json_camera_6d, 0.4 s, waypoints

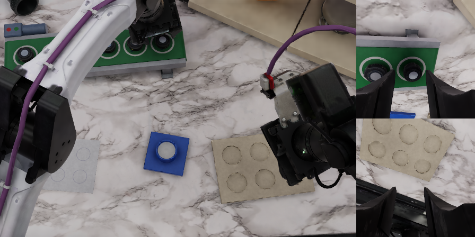R 194 73 762, -17 8 98, 87 -45 18, 44. L -38 -166 893, 7 -5 100, 97 -24 -8, 43. Camera 853, 1 -35 -94
{"right": {"position": [0.194, 0.073, 0.762], "rotation": [-0.457, -0.890, -0.010, 0.874, -0.451, 0.184], "gripper": 0.044}, "left": {"position": [-0.038, -0.166, 0.893], "rotation": [-0.247, -0.968, -0.032, 0.967, -0.244, -0.076], "gripper": 0.043}}

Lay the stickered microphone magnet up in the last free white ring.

{"right": {"position": [0.194, 0.073, 0.762], "rotation": [-0.457, -0.890, -0.010, 0.874, -0.451, 0.184], "gripper": 0.044}, "left": {"position": [-0.045, -0.163, 0.841], "rotation": [-0.235, -0.972, -0.029, 0.969, -0.231, -0.090], "gripper": 0.044}}
